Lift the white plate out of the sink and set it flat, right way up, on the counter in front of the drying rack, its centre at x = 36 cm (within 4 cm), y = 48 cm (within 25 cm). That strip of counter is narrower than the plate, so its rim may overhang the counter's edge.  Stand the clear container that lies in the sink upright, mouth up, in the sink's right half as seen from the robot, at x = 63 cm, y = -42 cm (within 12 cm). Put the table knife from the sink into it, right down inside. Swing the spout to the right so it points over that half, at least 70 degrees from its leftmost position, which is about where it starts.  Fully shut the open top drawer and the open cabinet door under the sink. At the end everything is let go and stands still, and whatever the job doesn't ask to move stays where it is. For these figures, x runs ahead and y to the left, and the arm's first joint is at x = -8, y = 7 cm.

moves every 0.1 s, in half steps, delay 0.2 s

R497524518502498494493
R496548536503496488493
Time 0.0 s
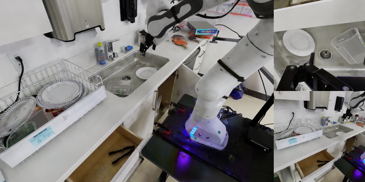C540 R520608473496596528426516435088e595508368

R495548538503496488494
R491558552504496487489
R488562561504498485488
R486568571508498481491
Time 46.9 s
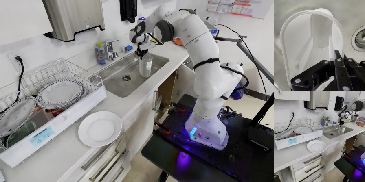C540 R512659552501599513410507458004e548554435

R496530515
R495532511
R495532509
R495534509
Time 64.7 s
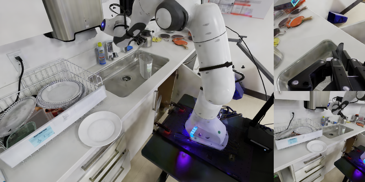C540 R519602523575542552538538415015e541529404

R514496558491476472490
R511506570492476471490
R508512579491472468490
R504512572491476472490
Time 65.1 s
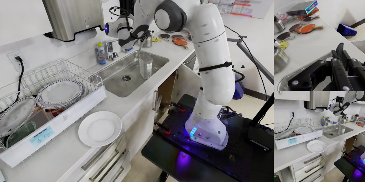C540 R522599532574531559551531420015e541530405

R506514579490476470490
R503514588491474468490
R498510579490476470490
R498512585491476468490
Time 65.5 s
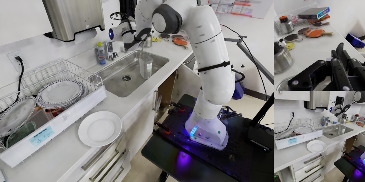C540 R524600541571522567563523425015e540533408

R498512591491474466490
R495512580492478471490
R497536574493480473490
R492556569493482475490
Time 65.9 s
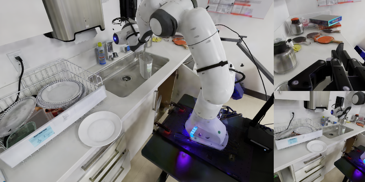C540 R525601553566513574573512433015e538537412

R488580549493486481490
R487594532494492486490
R486574521496494493490
R483574514497496497490
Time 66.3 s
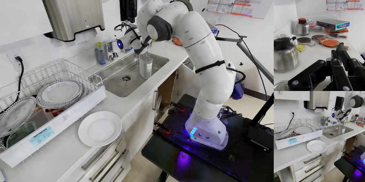C540 R527608560561508579579503438015e536543417

R484580512
R487566509
R488578507
R488588507
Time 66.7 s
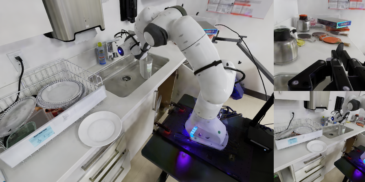C540 R526620561561506579580500439015e532550419

R488580507
R490590505
R492594506
R492584506
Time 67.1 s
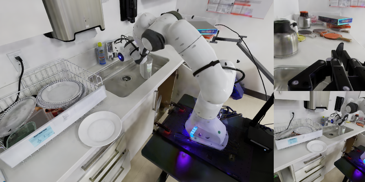C540 R525629561560506580580499440015e530556421

R492580506
R493572504
R493564504
R495558503
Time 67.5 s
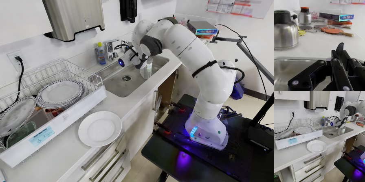C540 R524641561559506580581499441015e528563423

R497546503
R498540501
R498534501497504503490
R498534499497504503490
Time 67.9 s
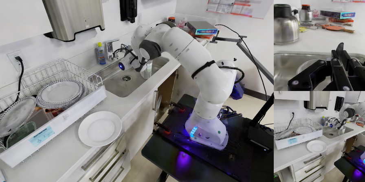C540 R524647561559506581581499441015e527567424

R498534499497504503490
R501536498496504505490
R501534498496504505490
R501528498496504505530
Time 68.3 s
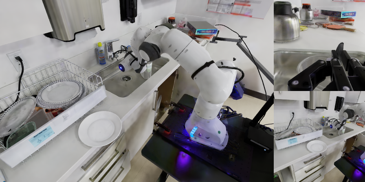C540 R523650561558505581581499442015e527569425

R501522498497504503530
R501518498497506503529
R501516498497506503520
R502516499497506503510
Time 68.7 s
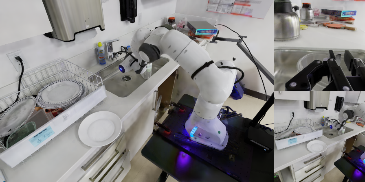C540 R523651561558505581581500442035e527571425

R503518497495506503500
R502516499495504503500
R501510498
R500504500
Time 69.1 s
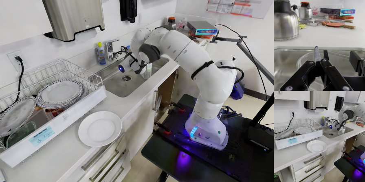C540 R523653561559507580580501441045e527571425

hold
hold
hold
hold
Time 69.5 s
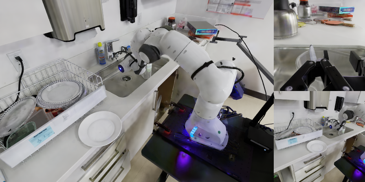C540 R524654561560508580580500440045e527572426

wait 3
R485486479
R470474460
R456466437498498499500
R447458418494496498500
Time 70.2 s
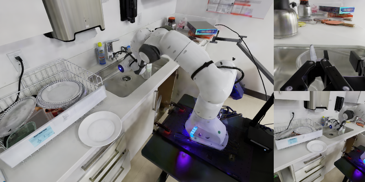C540 R522653560560508580580500440045e526571425

R462464424494496498500
R467474420489492501486
R471484414483490501486
R468490409479486500489
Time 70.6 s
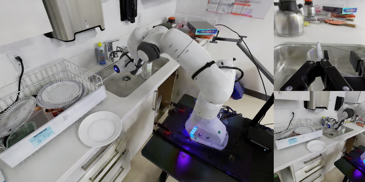C540 R512650552557509582582499443042e524566420

R476492426483488501500
R472492425481484501489
R469494422479482502489
R463496414477478502491
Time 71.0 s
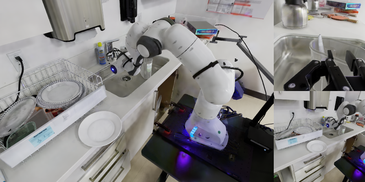C540 R507650543554516583584495446029e524559415

R471492427481482501500
R467490426481480501490
R462492424481478501490
R455494418479476502493
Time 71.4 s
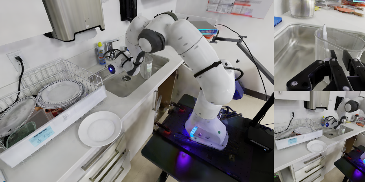C540 R500650533547524585588491453018e525552411

R468492430483480501500
R463488433483478501494
R457488433483476501494
R445488430483474501494
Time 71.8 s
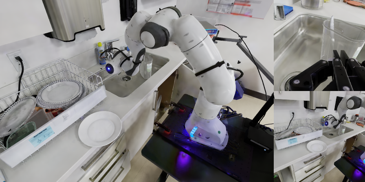C540 R491650523539533586592488463009e527545407

R461488441487478500500
R454486443487478500500
R447488445487476500500
R437486444487472502490
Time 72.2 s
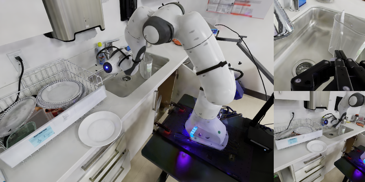C540 R482649516530540587595487473003e529541404

R453486453491476502497
R451484454491476502497
R444484455491474502500
R432484453491472504500
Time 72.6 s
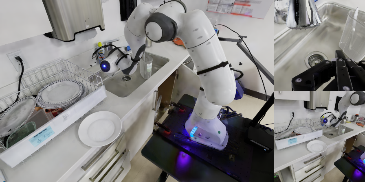C540 R473648510521544587598487483000e530538402

R449486462493476502500
R444484463493476502500
R436484463493474502500
R422482461493472504500
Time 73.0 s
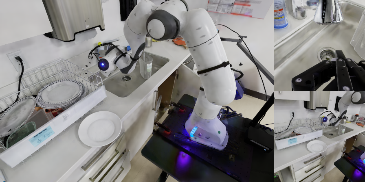C540 R463646505510549587599489495000e531536401

R439484468495476503500
R438478490494474505500
R436474511492472506500
R435472523492470506500
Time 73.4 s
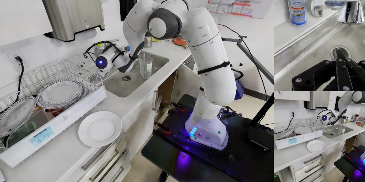C540 R452643500500552585599491506000e532536400

R454472549493474508500
R474476569495480509500
R486486569496484507500
R495494567496486505500
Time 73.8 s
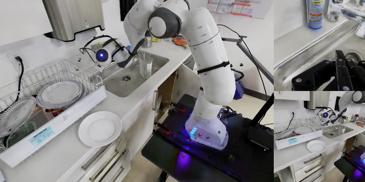C540 R443638504487555583598496518000e533536403

R497500562497486503500
R509506548498488501500
R520510537499490502500
R533512524500494500500
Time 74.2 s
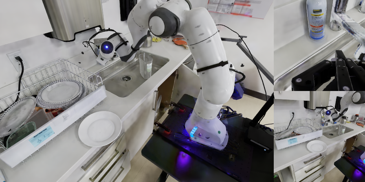C540 R444633516481556581597500523000e535537409

R541514516
R561516514496502501500
R580516511491506502500
R574516505491506502500
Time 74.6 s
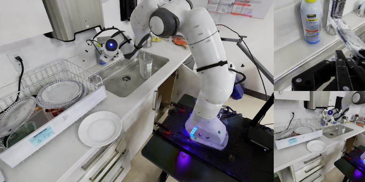C540 R448633521480555581597499525000e537537411

R589514509489508501500
R600512513490510499500
R591512508490508499500
R598512514490510499500
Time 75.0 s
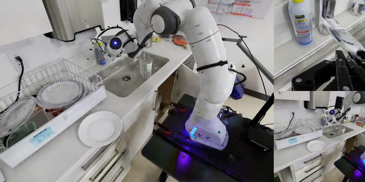C540 R456633526482557580598500522000e539536413

R600512521488510499500
R589512516488508497500
R591512524488508497500
R592510533488510497500
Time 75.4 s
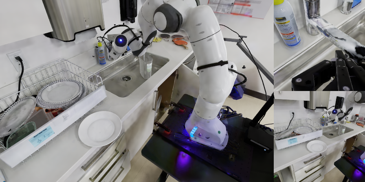C540 R467634531486560579598500518000e543534414

R580508527490508497500
R581508536490508497500
R581508542490510499500
R568508537490508499500
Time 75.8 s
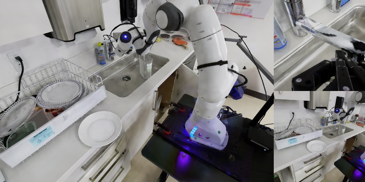C540 R475634536489563577599500514000e546534417

R566510546492506500500
R563512556492504498500
R551516548494504498500
R547520560
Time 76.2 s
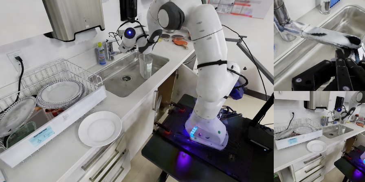C540 R485633544493565575600500510000e549534420

R542522569
R534524562
R533524572
R529524579
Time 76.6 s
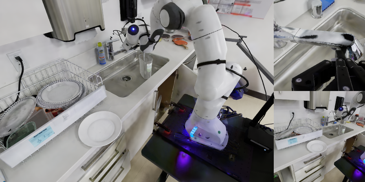C540 R491632553494566575600500508000e552537425

R522524569
R517524570
R511524564
R505524560
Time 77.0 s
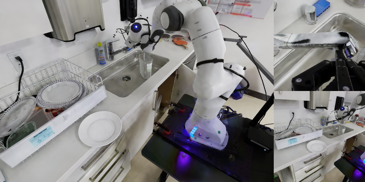C540 R495632562494567574600500508000e554541430

R503524553
R501524538
R501524532
R500524527
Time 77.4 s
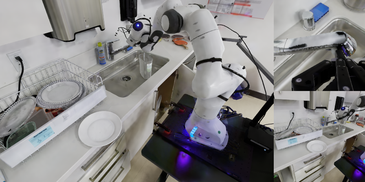C540 R497632571493566574600501509000e556546435

R501524525
R501524525
R502524523
R502524523
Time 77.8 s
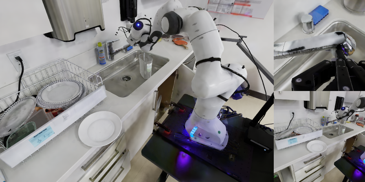C540 R497632574493566575600501509000e557548437

R502524521
R502524515
R502524509
R501524504
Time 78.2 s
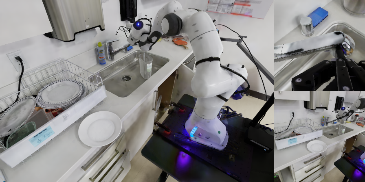C540 R497632576493566575600501509000e557550438

R499524502
R500524500
R500524500
R500522500
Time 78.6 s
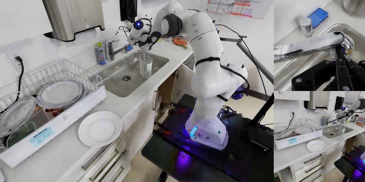C540 R497633577493566575600501509000e557551439

R498516499
R496508499
hold
R496496499
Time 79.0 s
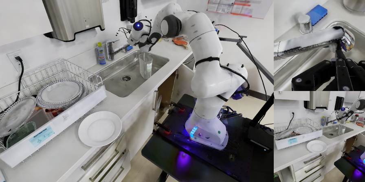C540 R498636577494567574600500509000e557553440

R498496499
R498496499
R498496499
hold
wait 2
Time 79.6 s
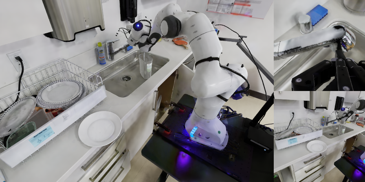C540 R497635578494567574600500509000e557553440

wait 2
R513498470
R525494443
R525494443
R535492423496504505500
R546492407493510508500
R551494398491512510500
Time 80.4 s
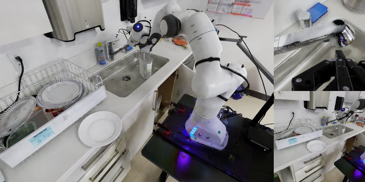C540 R498636573494567574600499509000e556549437

R555500389486518511500
R559504384483522514500
R560510380481524515500
R551506402486520513500
